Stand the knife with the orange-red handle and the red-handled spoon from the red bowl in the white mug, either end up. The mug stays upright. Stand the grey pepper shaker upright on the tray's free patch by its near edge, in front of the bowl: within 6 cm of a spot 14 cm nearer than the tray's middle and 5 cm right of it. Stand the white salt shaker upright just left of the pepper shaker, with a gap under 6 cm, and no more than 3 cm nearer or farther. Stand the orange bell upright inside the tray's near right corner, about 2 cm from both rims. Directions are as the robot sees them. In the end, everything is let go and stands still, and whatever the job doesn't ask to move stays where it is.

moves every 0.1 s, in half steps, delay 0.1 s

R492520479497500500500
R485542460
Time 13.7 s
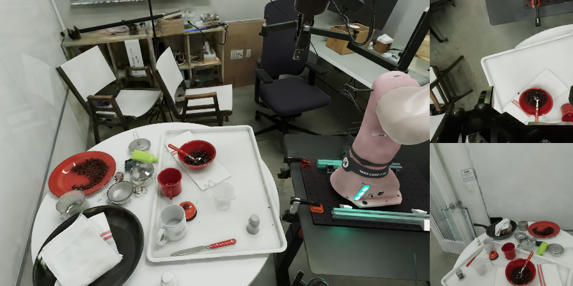C541 R558570423501597523475522406083e668524370

R476562439494498500500
R478554446
R477560445496500502500
R476562442495500503500
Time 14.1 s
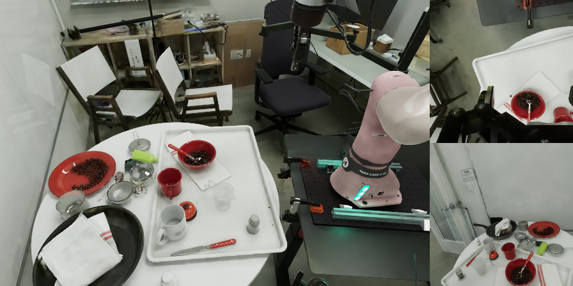C541 R555576417502598521477521405083e668524371

R473570434493500505500
R478556446495500503500
R478558443495502503494
R478562441495502503494
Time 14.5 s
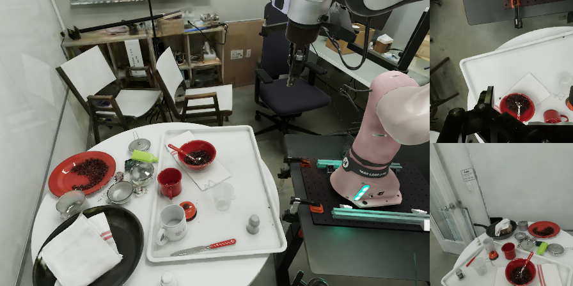C541 R552584409502598518479518404082e668523372

R473570431493502505500
R480558447
R479558445495500503500
R478560443495500503500
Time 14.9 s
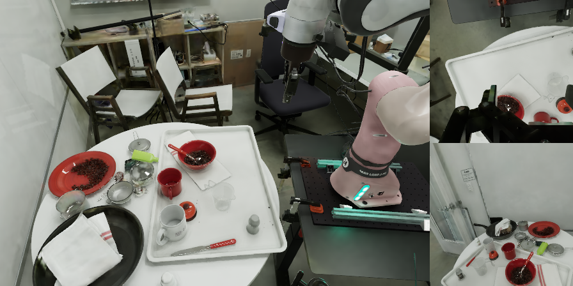C541 R549592401502599515479515403077e666522373

R474568432495500503500
R481556446
R479560445496502502500
R478562441493502502500
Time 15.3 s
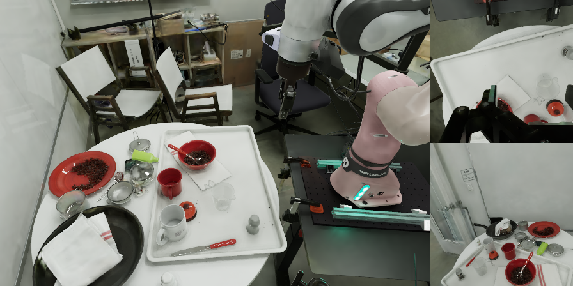C541 R546600393501599513481513403077e664520375

R474568432492502503500
R481556446493502502500
R481558446496502502494
R479560442493502502494
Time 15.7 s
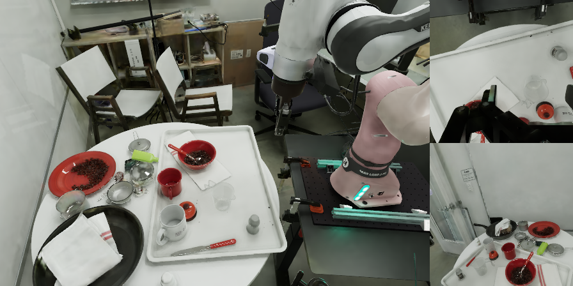C541 R543608385501600510481510402076e659517376

R474568432493502502500
R481556446494502500500
R481560446494502500500
R479562442493502502500
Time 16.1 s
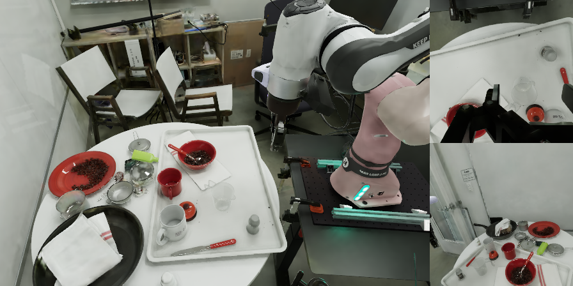C541 R539616377501600507482507402071e653514377

R477570435493502502500
R484558449494502500500
R485564450494502500500
R483570450492502501500
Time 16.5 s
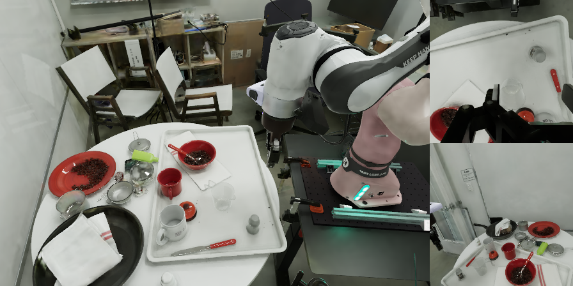C541 R536624369501600505483505402071e645511378

R482580444490502502500
R487566457493502502500
R490572462
R491578465
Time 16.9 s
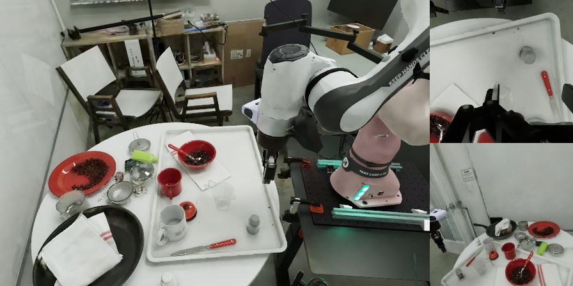C541 R534634363500600501484501401071e634509378

R490590462
R495572469
R497578476
R497584482
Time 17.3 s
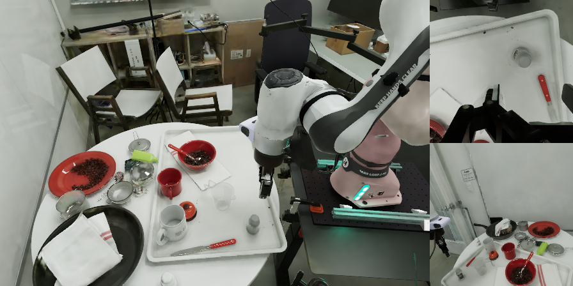C541 R532645359500600500484500401071e623507377

R495594485
R499576492
R500578497
R499574502
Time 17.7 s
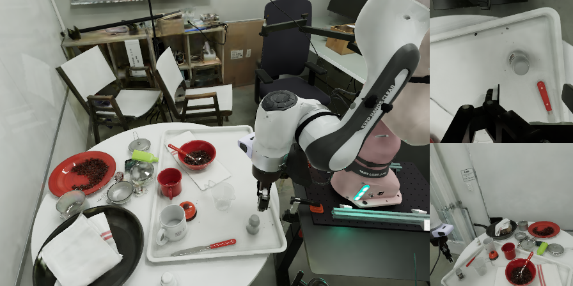C541 R532656356500600500484500401071e609508377

R497570503
R499566502
R499556502
R496538502
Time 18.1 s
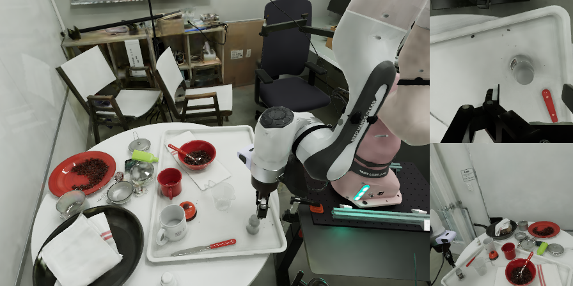C541 R533666356500600500484500401071e598510377

R492530503
R490524505
R492522506
R495522506
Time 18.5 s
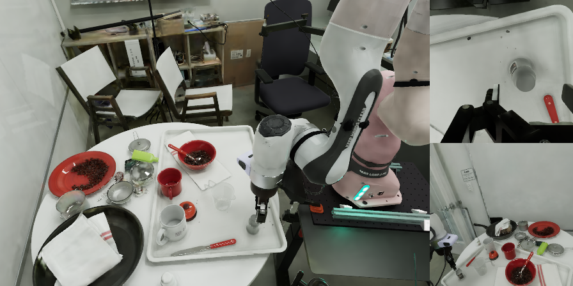C541 R532671356501600500484500401071e591512378

R496522505
R496520502
R497518500
R496512499
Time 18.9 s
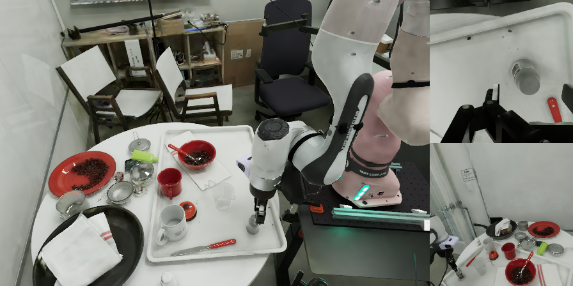C541 R532674357501600500484500401071e588514379

R496506499
R497502500
hold
hold
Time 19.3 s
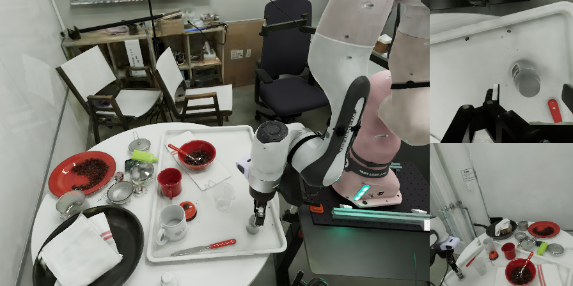C541 R532675356501600500484500401071e586515379

hold
hold
hold
hold
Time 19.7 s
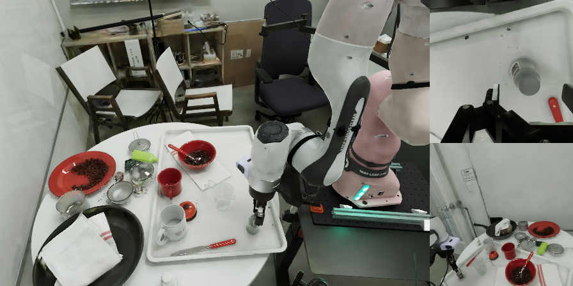C541 R532675356500600500483500401071e586515378

hold
R497512500
R494526500
R493540499
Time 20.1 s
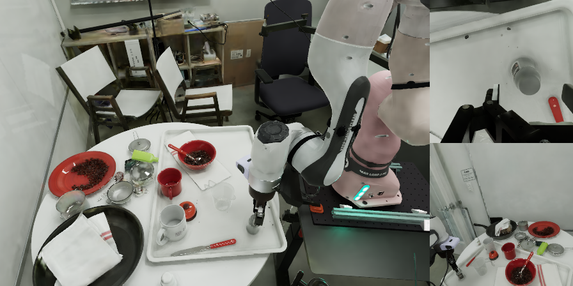C541 R531676356500600500483500401071e585515378

R493548496
R491544495
R490540494
R490534496
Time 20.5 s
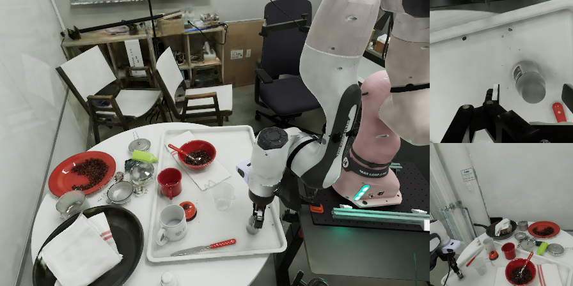C541 R532681357500600500483500401071e580518377

R490530496
R491526498
R491524498
R493524499
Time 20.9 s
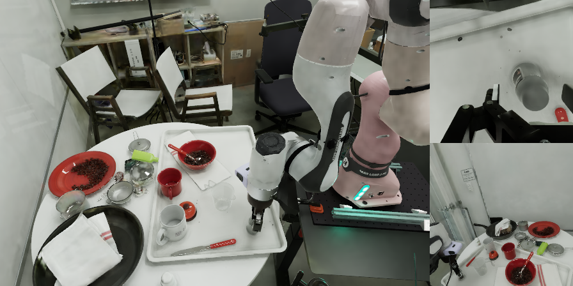C541 R531685356500600500483500401071e575521376

R493520499500500500490
R493518499500500500490
R493512499500500500486
R493508499500500500493
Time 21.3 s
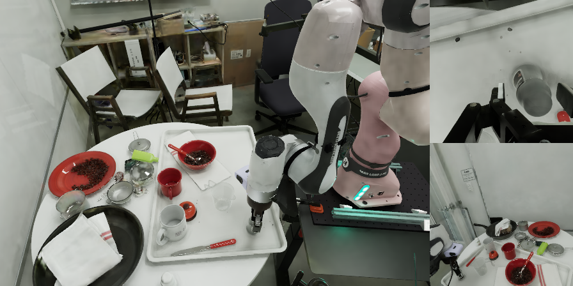C541 R531687356500600500483500401060e573522375

R493504499500500500495
R493504499
R496504499
R496504499
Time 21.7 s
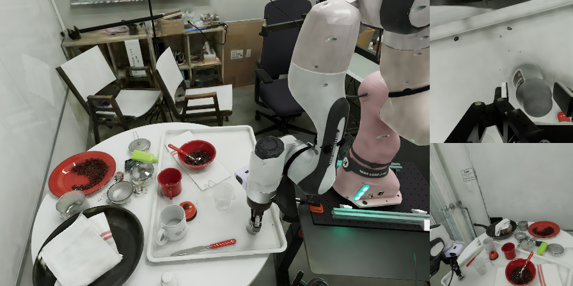C541 R531687356499600500483500401053e572523374

hold
hold
hold
hold
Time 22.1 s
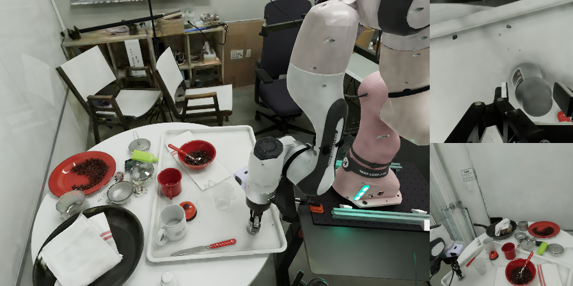C541 R530688356499600500483500401053e572523374

R502498501501500498493
R502498501501500498493
R502498501501500498495
hold
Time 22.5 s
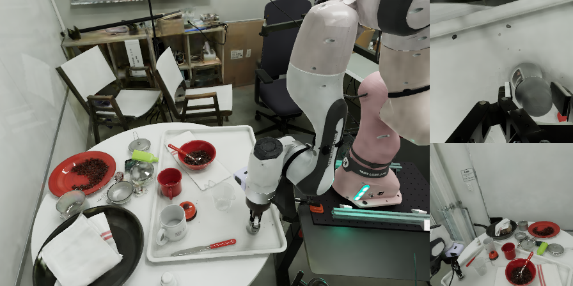C541 R530688356499600500483500401046e572523374

hold
hold
hold
hold
hold
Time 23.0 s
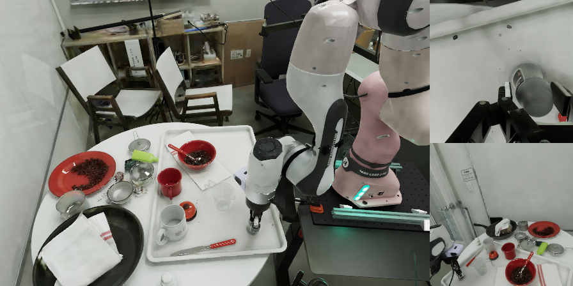C541 R530688356500600500483500401046e572523374

hold
R500498500500500500460
R500498500500500500460
R500498500499500502460
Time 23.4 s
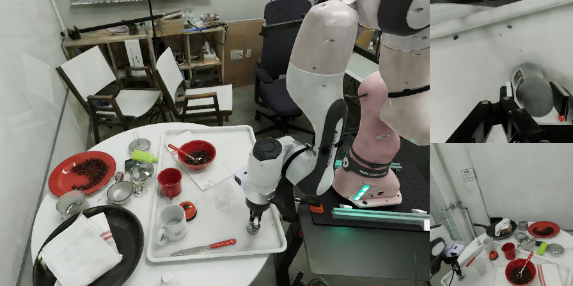C541 R530688356500600501483501401039e572523374

R501498498500500500465
R501498498500500500465
R501498498500500500465
hold
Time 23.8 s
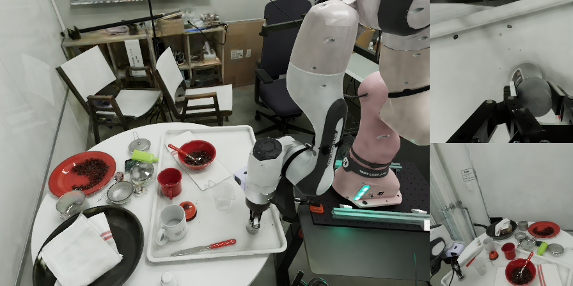C541 R530688356500600501483501401035e572523374

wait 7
R501474508
R501450517
R499448547
R499452577
R499464601
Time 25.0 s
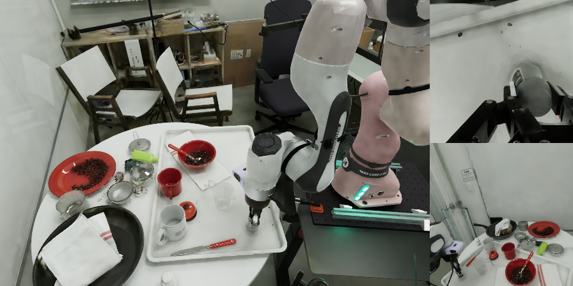C541 R529683358500600501482501402035e576520377

R501478608
R503488606
R501494602
R502498571497496500490
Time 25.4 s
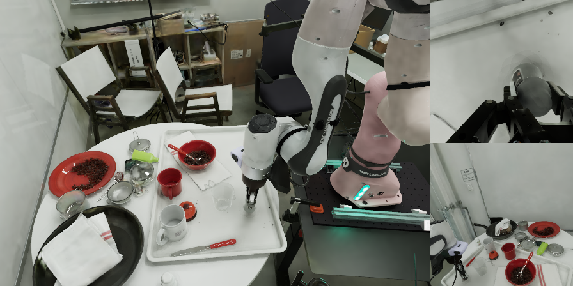C541 R529680374500600502481502402035e580517384

R500498569497496500490
R499500574496494502490
R497500588496494502490
R499500571
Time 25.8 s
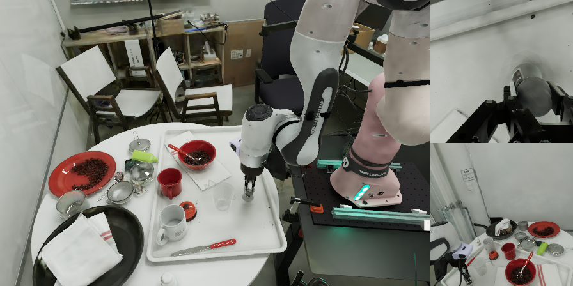C541 R529680385500600501481501402035e581517389

R496500574
R493502574
R490502587
R490502569
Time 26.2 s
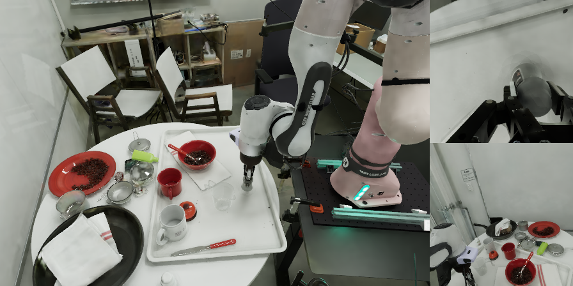C541 R529680396500600501481501402035e582517394

R489504573
R488506577
R486508589
R486510570
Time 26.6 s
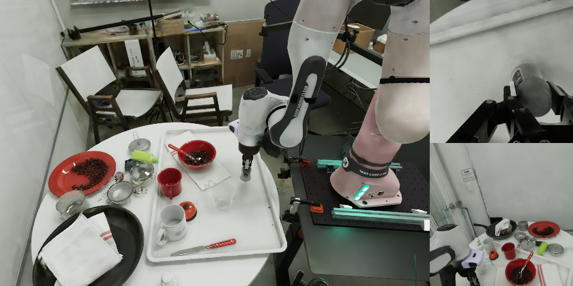C541 R529679407500600501481501402035e583517399

R486516573
R486522570
R486526573
R487528569
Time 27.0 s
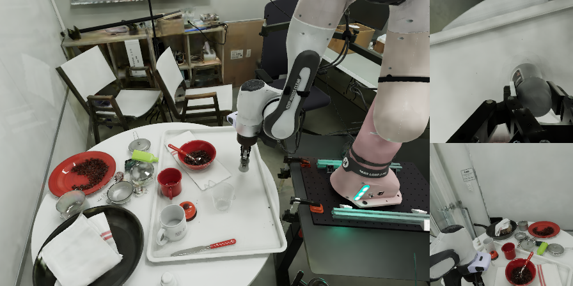C541 R528678418500600502481502402035e584518403

R487536558
R487540545
R490542536
R491542532
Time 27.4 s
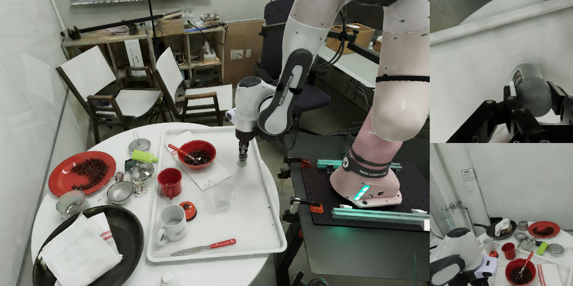C541 R527680425500600501481501402035e583520407

R492538530
R492536530
R492532525
R493532520
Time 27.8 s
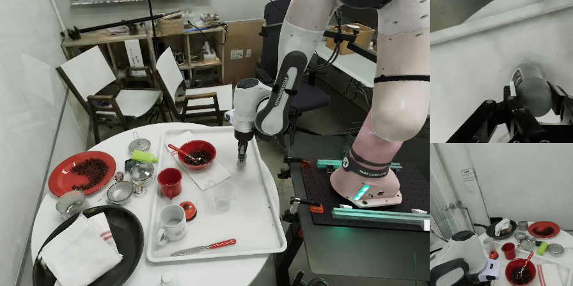C541 R527683428501600500481501402035e581522409

R493536517
R492534515
R492532515499496504490
R491526513499494504490
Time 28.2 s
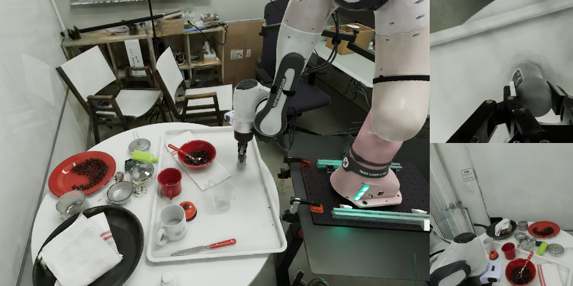C541 R527685428502600500481500402035e580523411

R491524513499494504490
R491520513499494504490
R491520513499494504490
R492518512
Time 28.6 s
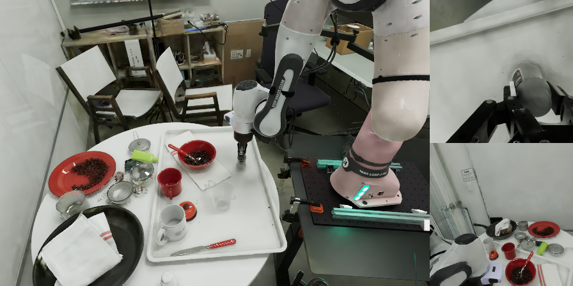C541 R527686429501600500481500402035e579524411

R495514509
R498508506
hold
hold
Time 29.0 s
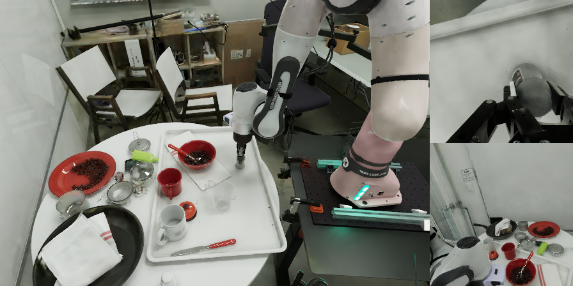C541 R526688430500600499483499401035e577526413

hold
R501498496
R501498496
R501498496
R501498496
R501498496
R501498496
R501498496
R501498496
R503498497
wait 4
R503498500501502498521
R503498500501502498521
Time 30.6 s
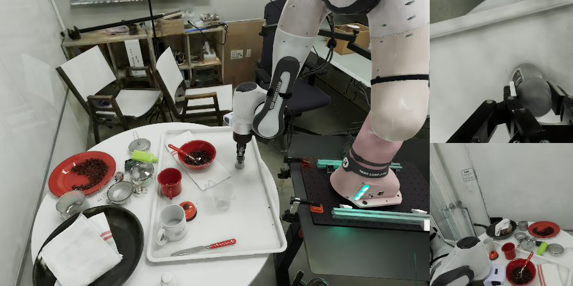C541 R526688430500600499483499401035e577526413

R503498500501502498521
R500498500501502498514
R499496502502502501506
R499496502
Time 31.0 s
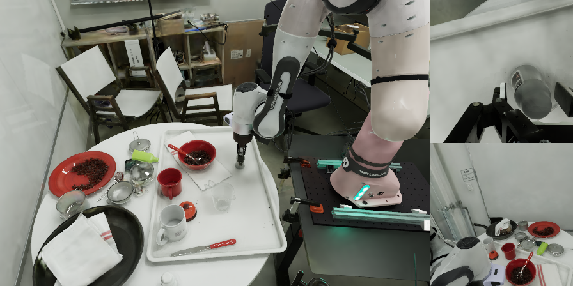C541 R526688430500600499483499401056e577526413

R499496502
hold
hold
hold
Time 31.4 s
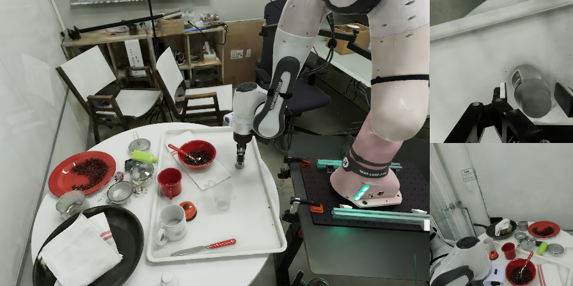C541 R526688430500600499482499402056e577526413

hold
hold
R500468500
R500434500
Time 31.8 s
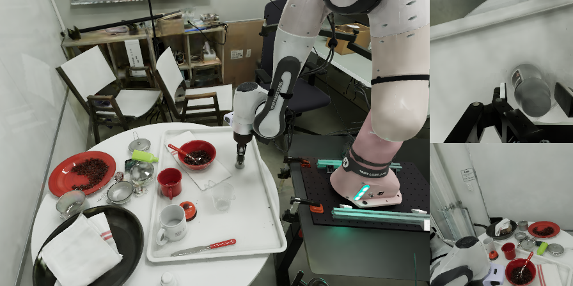C541 R526688430500600500482500402056e578525412

R495392490
R496360478
R484362446
R473376415498494496500
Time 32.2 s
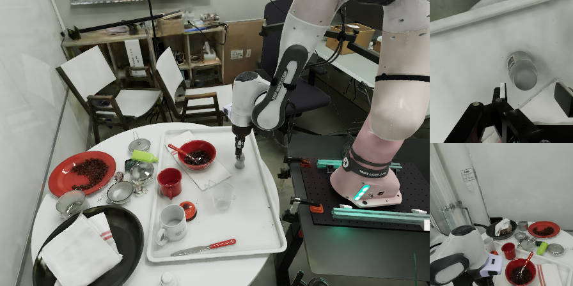C541 R523675429498600500481500402056e585519407

R468418400498492496500
R466454396498490496500
R465482400497492497500
R474496427495496496500
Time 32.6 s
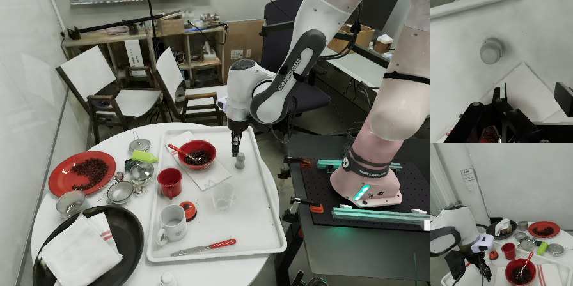C541 R518662416498600502485501401056e594512396

R471504430495498496500
R463506427495498496500
R454508417495498496500
R456508429495498496500
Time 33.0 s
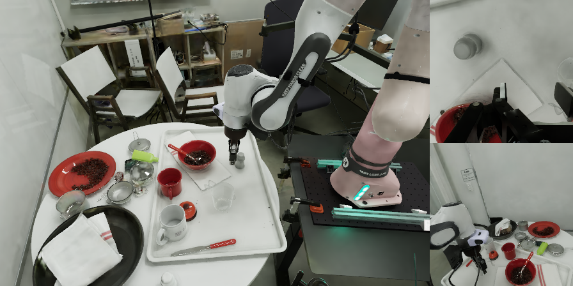C541 R515662405498600502486501401056e593512393

R453512427495496496500
R450514424497496495500
R445516414497496495500
R451516428497498495500
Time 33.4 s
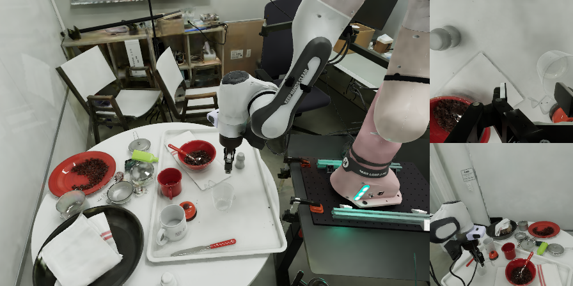C541 R510662395498600502488502401056e591513392

R450516424494498495505
R448516423495496493505
R443518413497496495500
R451516428497496495500
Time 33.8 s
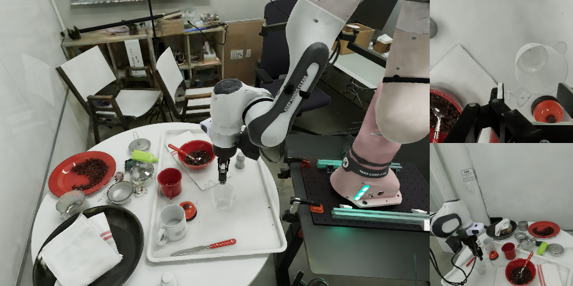C541 R504662384498600501490501401061e586515391

R451518425497498495500
R450518424497498495500
R443518413497498495500
R451518428497498495500
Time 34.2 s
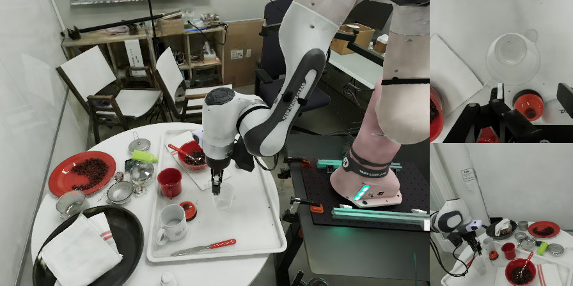C541 R499663374498600502491501400061e582517389

R451520425495496493500
R450520424497496495500
R445520414497496495500
R453520429498498493500
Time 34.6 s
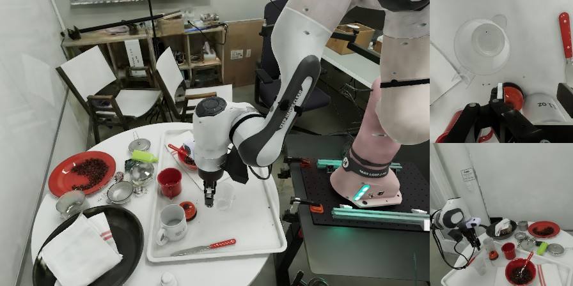C541 R494663364497600501493501400061e577519387

R451520425498498493500
R450522424498498493500
R444522416498498493500
R453522432498498493500
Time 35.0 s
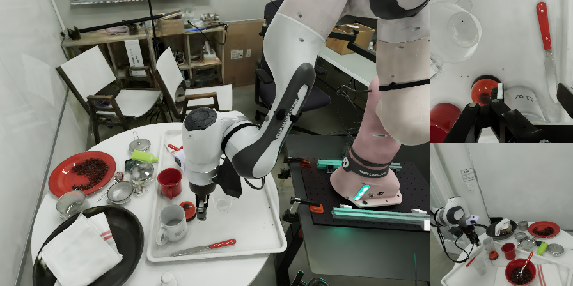C541 R488664353498600501495501400061e572522385

R451524428498498493500
R450526427
R444526419500498494500
R452524434
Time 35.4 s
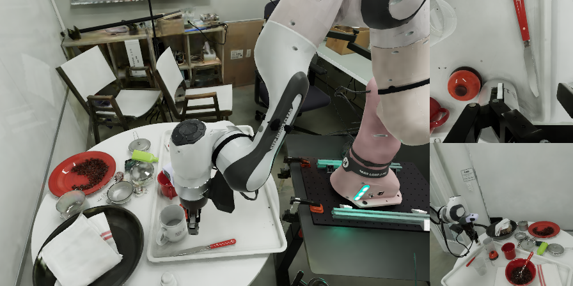C541 R483664342498600500496500400061e567526382

R452526431500498494500
R449528428500498494500
R444528421500496494500
R453528435500498494500
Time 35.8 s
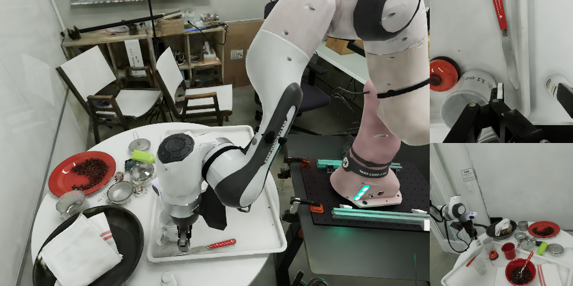C541 R478665331498600500498500400061e563531378

R453534435500498494505
R453538438500500494505
R454540441
R457540443500500494500
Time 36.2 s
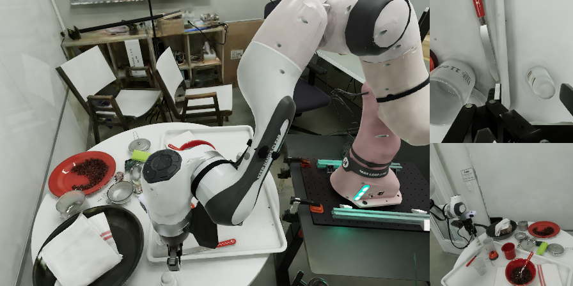C541 R473666321498600500500500400066e558536374

R465536456500500494500
R471542469501500493500
R478544483501502493500
R481546491501502493500
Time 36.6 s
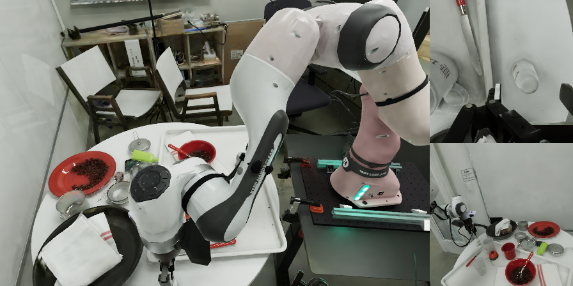C541 R469669314498600500501500400066e555541370

R484546494
R487544497
R488542495
R490540494
